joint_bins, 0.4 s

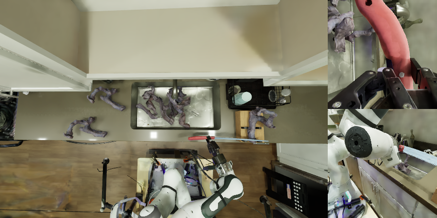R joints -62 -38 -7 -162 70 99 -23, 331 -182 196, 85 42 -31, 35 -1 94, 30. Camera 420 54 1150, 9 6 -99, 5 -100 -6

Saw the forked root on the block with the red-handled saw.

135 171 105 130 148 97 66 0
